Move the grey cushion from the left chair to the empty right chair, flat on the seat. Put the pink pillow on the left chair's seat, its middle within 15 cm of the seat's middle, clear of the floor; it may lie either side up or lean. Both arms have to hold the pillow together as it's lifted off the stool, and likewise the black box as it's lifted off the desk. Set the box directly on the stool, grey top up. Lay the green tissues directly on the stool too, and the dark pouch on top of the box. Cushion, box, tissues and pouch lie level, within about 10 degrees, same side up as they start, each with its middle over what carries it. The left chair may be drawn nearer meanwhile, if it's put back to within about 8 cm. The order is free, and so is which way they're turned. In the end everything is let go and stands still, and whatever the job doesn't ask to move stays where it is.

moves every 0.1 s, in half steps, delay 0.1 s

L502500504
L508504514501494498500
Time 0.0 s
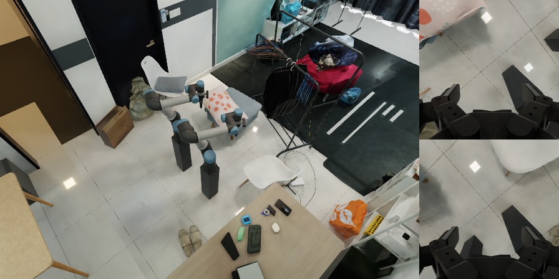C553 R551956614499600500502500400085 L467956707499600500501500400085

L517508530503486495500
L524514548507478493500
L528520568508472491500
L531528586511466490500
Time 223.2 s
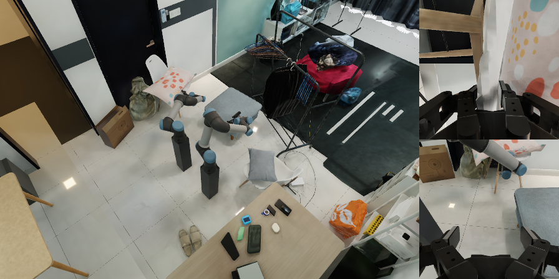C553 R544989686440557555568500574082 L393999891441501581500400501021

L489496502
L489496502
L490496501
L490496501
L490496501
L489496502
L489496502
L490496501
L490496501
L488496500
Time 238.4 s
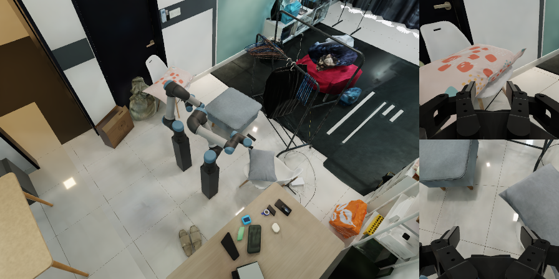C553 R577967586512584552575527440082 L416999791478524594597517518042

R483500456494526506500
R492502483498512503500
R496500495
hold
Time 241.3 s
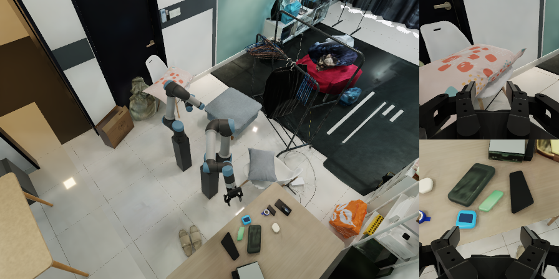C553 R537928421522583449408500460082 L416999791478525594597517518042

hold
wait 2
R502504494501502498500
R503516476507510497500
R508534453514520497500
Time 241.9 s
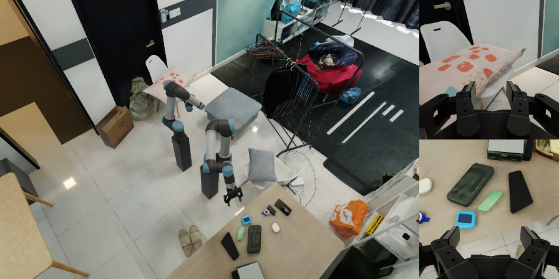C553 R537928420522583449407501462082 L416999791478525594597517518042

R513554430521530497500
R520576416527538496500
R528594407528546497500
R535608404529550499500
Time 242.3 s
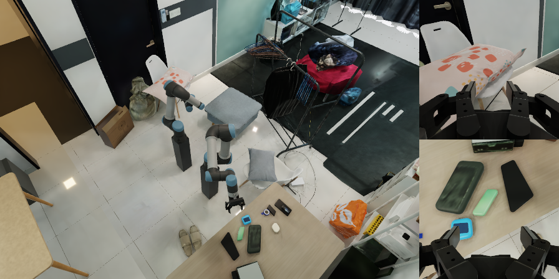C553 R540940406513590458401507485082 L416999791478525594597517518042

R540616407526550504500
R543622414525548506500
R543620425519544507500
R540608440515538507500
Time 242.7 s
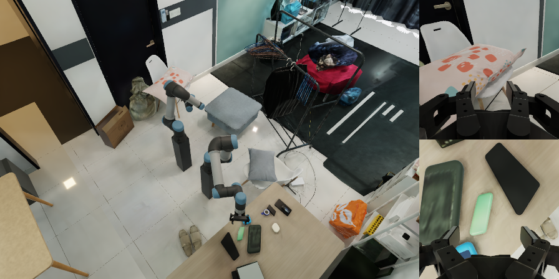C553 R546959391501595469401505513082 L416999791478525594597517518042

R531586458510528506500
R522556476507518504500
R511526490503508502500
R506508499
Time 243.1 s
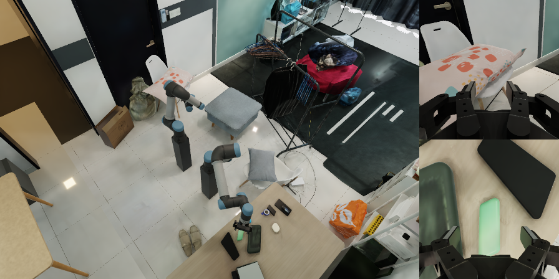C553 R551973384493597475404501530082 L416999791478525594597517518042

R503502502
R503504502
R503504502
hold
hold
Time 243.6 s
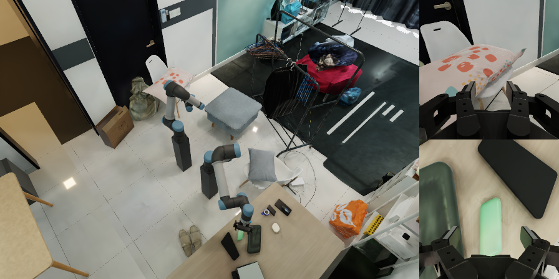C553 R551973384493597475405500530082 L416999791478525594597517518042

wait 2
R498512499500498500488
R498522499500498500488
R498520499500498500489
R497518498500500500485
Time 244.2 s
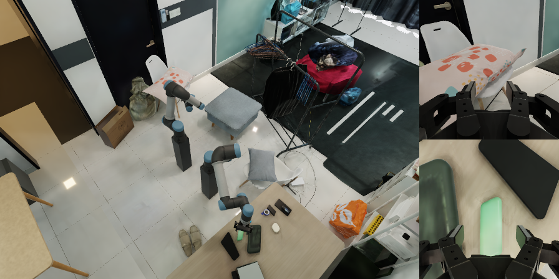C553 R551975384493597475404500529070 L416999791478525594597517518042

R497518498500500500485
R497520498500500500486
R496518500
R497516498
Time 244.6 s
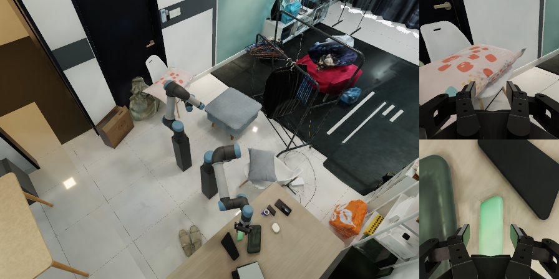C553 R551979384493597475404500529055 L416999791478525594597517518042

R497518498
R495516497
R496516500
R497512498
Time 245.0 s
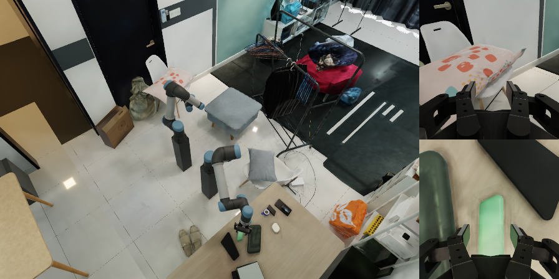C553 R551981384493597475404500529055 L416999791478525594597517518042

R497510498
R495508497
R497508498
R497508498
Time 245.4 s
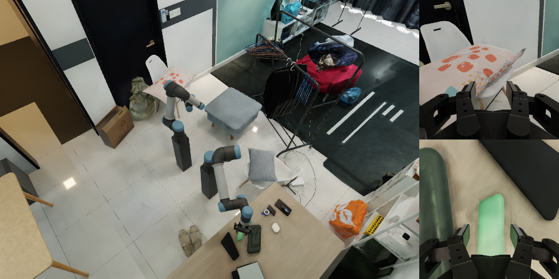C553 R551983384493597475404500529055 L416999791478525594597517518042

R497508498
R497508498
R497508498
R497508498
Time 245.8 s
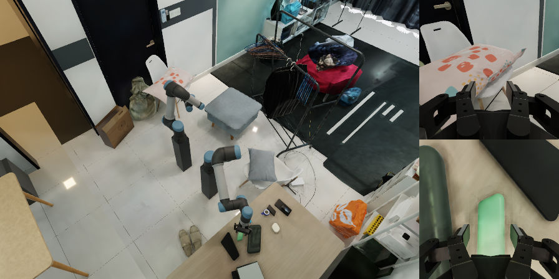C553 R551984384493597475404500529055 L416999791478525594597517518042

R497506498
R497506498
R497506498
R497506498
